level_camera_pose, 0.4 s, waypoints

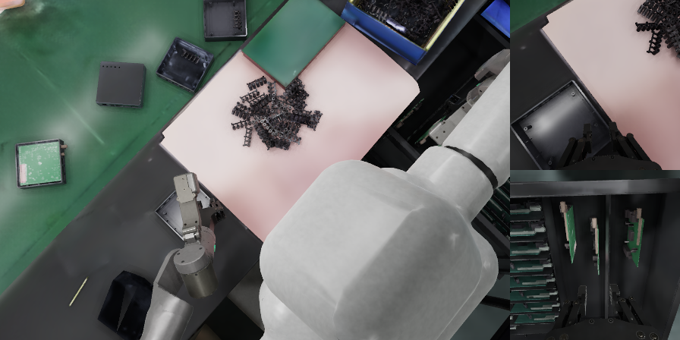R 516 1227 339, 0 100 0, -70 0 72, 30. L -109 1083 100, -2 83 55, 97 -12 21, 23. Camera 1154, 0 99 16, 100 0 0
R629807335500600500430500572030 L473771275498583555597488521023

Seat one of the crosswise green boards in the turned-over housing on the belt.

R629821335500600500430500572030 L483769287503586551599490511035
